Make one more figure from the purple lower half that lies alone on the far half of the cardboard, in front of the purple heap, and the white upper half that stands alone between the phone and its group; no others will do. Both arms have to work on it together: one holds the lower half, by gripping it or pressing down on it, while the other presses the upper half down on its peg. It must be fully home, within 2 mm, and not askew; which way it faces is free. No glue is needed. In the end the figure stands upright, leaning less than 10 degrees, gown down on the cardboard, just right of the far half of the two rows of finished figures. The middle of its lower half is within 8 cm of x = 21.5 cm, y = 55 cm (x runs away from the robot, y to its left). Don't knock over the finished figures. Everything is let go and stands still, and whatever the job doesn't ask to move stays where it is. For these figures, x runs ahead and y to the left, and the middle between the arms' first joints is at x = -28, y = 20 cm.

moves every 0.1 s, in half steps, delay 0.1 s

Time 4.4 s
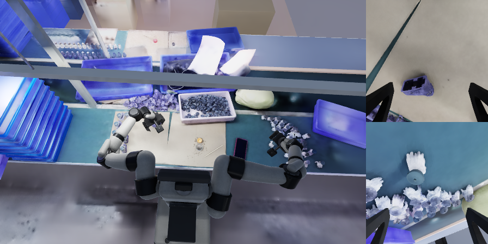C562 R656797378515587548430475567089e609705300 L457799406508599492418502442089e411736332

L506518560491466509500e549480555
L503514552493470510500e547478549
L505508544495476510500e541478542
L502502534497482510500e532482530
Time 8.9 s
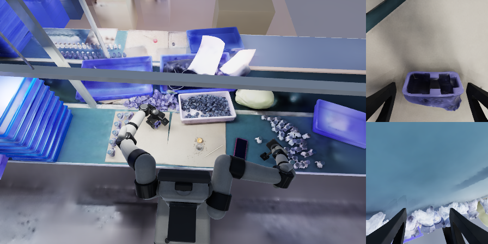C562 R659817380531576557433475570050e609719303 L456820421501599485440489421083e431731350

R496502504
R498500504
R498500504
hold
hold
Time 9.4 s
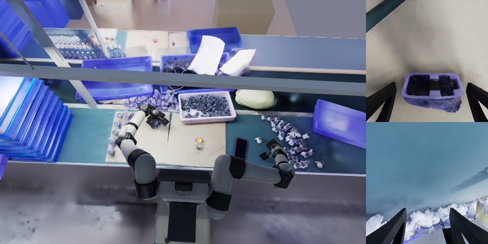C562 R658818381531576557433475570050e609720303 L456820420502599485440489421083e431732350

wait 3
R494492498
R486484499
R482478497500496500500
R492470498500494498500
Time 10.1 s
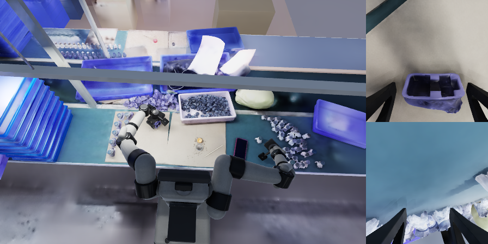C562 R655818381529577557432474568050e609718302 L456820421502599485440489421083e431732350

R494466498500492498500
R486470499500490500500
R482472501500488502500
R482474499500488502500
